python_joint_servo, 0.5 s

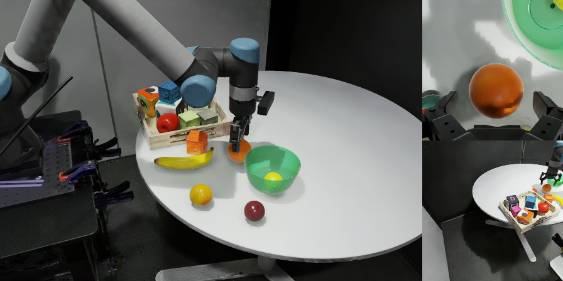R joints -205 -54 99 -135 -90 15, 628 -144 70, 1 0 -100, -64 -77 0, 85. Camera 255 -940 699, 27 77 -58, 94 -33 0
arm.servo_j([-3.576, -0.940, 1.722, -2.362, -1.572, 0.263])
arm.gripper.move(0.085)

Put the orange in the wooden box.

arm.servo_j([-3.576, -0.881, 1.731, -2.424, -1.573, 0.263])
